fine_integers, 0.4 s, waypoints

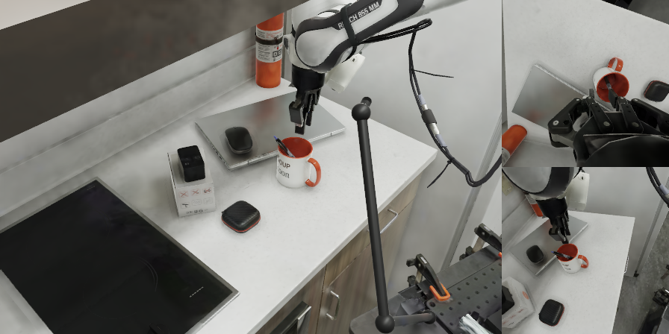R 587 151 140, 0 0 -100, -54 84 0, 33. Camera -166 723 812, 66 -38 -65, -50 -87 0
58709,15073,14013,-8755,30157,36,3316

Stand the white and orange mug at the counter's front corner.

58950,14945,8516,-8803,30161,31,3260
